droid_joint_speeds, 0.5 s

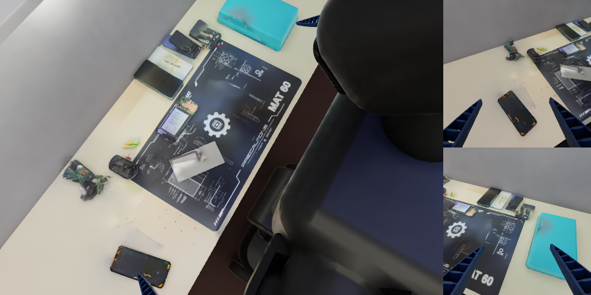R joints 34 -28 -55 -125 85 -71 39, 251 -419 256, 76 29 -58, 37 -93 3, 101. L joints 31 24 54 -124 -86 -78 -37, 237 409 245, 75 -31 -59, -39 -92 -1, 101. Camera 129 186 855, 15 -24 -96, -84 -54 0

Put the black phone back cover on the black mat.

[0.00, 0.00, 0.00, 0.00, 0.00, 0.00, 0.00, 0.00, -0.19, 0.64, -0.36, 0.61, 0.23, -0.17, 0.57, 0.00]
